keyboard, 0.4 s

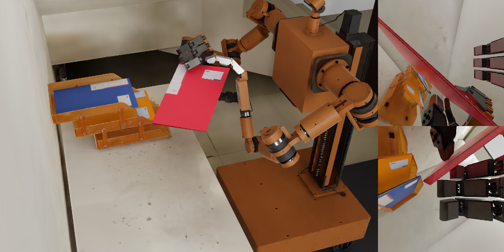R -17 1074 1811, -75 42 -51, 34 91 25, 0, tips -143 -55 126, -119 -78 106, -71 -82 95, -50 -105 81. L 95 1080 1690, -96 28 3, -28 -90 -34, 114, tips -133 43 140, -208 171 110, -183 201 108, -152 224 98. Base. Head 0 42. Camera 1374, 0 61 80, 100 0 0

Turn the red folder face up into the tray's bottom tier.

R> d1 r1 w2 j1 L> d19 r5 s7 x1
